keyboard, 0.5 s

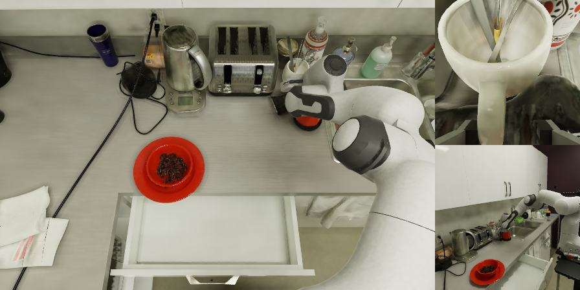R 332 881 692, -3 91 41, 100 0 9, 43. Camera 1141, -1 89 45, 100 1 0

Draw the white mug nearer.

> d6 k1 z2
